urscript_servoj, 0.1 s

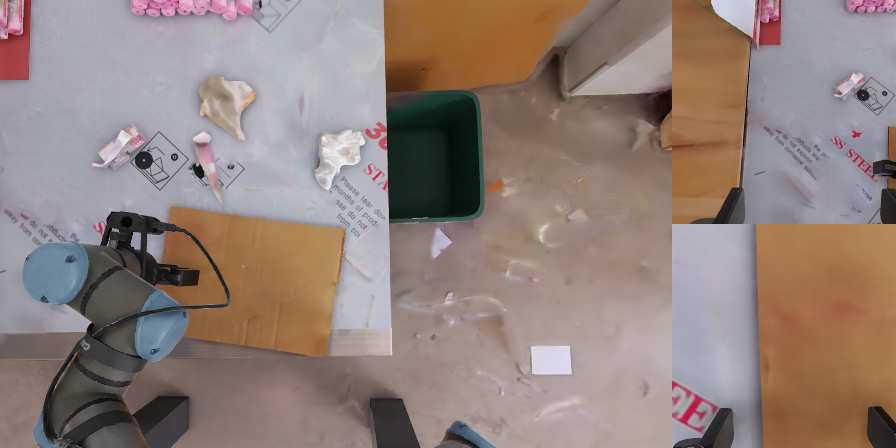R joints -31 -119 -101 -55 90 67, 418 130 477, -2 -8 -100, -14 -99 8, 87. L joints -45 -55 -110 -85 72 40, 377 377 875, 47 1 -88, 2 -100 0, 88. Camera 448 -206 1320, 7 3 -100, 0 -100 -3
servoj([-0.5374, -2.0728, -1.7542, -0.9553, 1.5699, 1.1673]) # right
rq_move(1) # right
servoj([-0.7861, -0.9538, -1.9168, -1.4815, 1.2652, 0.7001]) # left
rq_move(0) # left

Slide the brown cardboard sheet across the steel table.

servoj([-0.5456, -2.0656, -1.7918, -0.9282, 1.5692, 1.1591]) # right
rq_move(0) # right
